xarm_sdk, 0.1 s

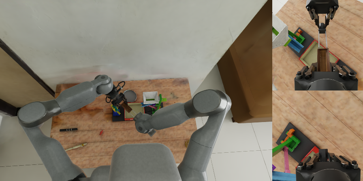R 370 -79 125, 29 -3 -96, -66 72 -23, 25. L 467 36 197, -9 -37 -92, -66 71 -22, 34. Camera 48 -18 1272, 44 -2 -90, -4 -100 0
right.set_servo_cartesian([370.1, -78.6, 124.8, -166.7, 11.0, -135.0])
right.set_gripper_position(237)
left.set_servo_cartesian([466.9, 35.8, 197.3, -166.4, -18.2, -141.3])
left.set_gripper_position(326)

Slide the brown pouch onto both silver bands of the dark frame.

right.set_servo_cartesian([373.9, -74.0, 127.8, -166.7, 11.3, -134.8])
right.set_gripper_position(0)
left.set_servo_cartesian([466.5, 35.4, 197.1, -166.3, -18.2, -141.4])
left.set_gripper_position(0)
